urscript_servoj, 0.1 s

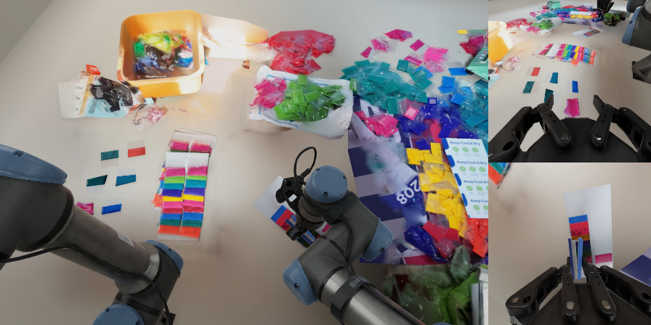R joints -37 -88 -124 -57 90 -2, 355 -54 114, 0 0 -100, 82 -58 0, 25. L joints -7 -108 -101 -105 66 157, 286 651 130, 32 -69 -65, -91 -42 0, 84. Camera 62 44 996, 46 11 -88, 23 -97 0
servoj([-0.6401, -1.5424, -2.1653, -1.0030, 1.5750, -0.0411]) # right
rq_move(183) # right
servoj([-0.1259, -1.8871, -1.7714, -1.8286, 1.1543, 2.7366]) # left
rq_move(12) # left

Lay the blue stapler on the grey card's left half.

servoj([-0.7382, -1.8114, -1.9969, -0.9032, 1.5751, -0.2166]) # right
rq_move(254) # right
rq_move(10) # left
